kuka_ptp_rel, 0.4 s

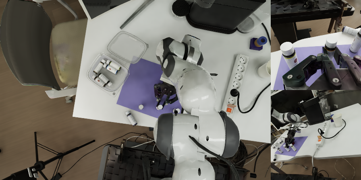R joints 7 52 -5 -96 19 86 6, 386 91 49, -86 22 -47, 25 97 1, 21. Camera 328 192 1159, 10 3 -99, 17 -99 -1

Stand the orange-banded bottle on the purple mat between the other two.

PTP_REL {A1 -0.32, A2 -0.07, A3 0.13, A4 -0.17, A5 -0.15, A6 0.10, A7 -0.06}
GRIP(0.0)
